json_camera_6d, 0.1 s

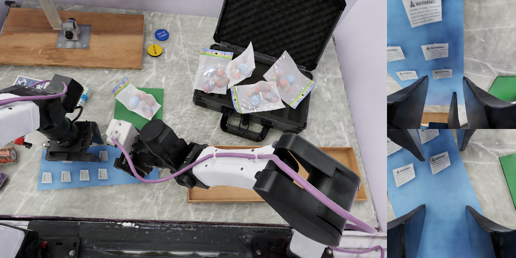R -174 77 703, -85 0 52, 25 -88 41, 53. L -256 57 693, -2 42 91, 2 -91 42, 47. Camera 707, 9 -40 -91
{"right": {"position": [-0.174, 0.077, 0.703], "rotation": [-0.455, -0.479, -0.751, 0.249, -0.878, 0.408], "gripper": 0.053}, "left": {"position": [-0.256, 0.057, 0.693], "rotation": [-1.000, -0.023, -0.011, 0.016, -0.909, 0.416], "gripper": 0.047}}

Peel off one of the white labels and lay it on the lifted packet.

{"right": {"position": [-0.169, 0.087, 0.714], "rotation": [-0.491, -0.494, -0.717, 0.256, -0.869, 0.423], "gripper": 0.052}, "left": {"position": [-0.245, 0.063, 0.701], "rotation": [-1.000, -0.019, -0.014, 0.011, -0.910, 0.414], "gripper": 0.047}}
